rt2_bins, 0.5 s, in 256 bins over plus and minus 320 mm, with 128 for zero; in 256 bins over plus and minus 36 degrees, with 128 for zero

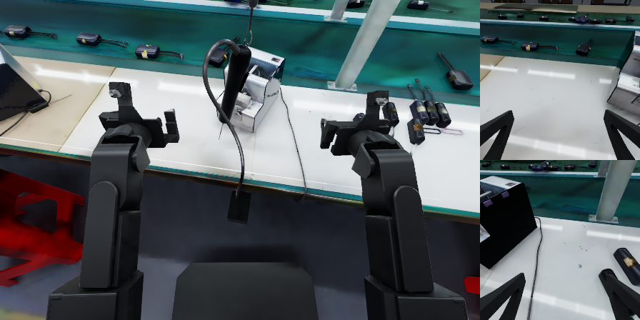R 550 -219 139, 91 5 -41, 4 -100 -2, 85. L 559 229 159, 94 1 -35, 1 -100 0, 99. Base. Camera 221 25 533, 50 0 -87, 0 -100 0

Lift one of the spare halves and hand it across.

0 127 96 108 121 196 176 117 128 128 128 128 128 128 2 128 128 128
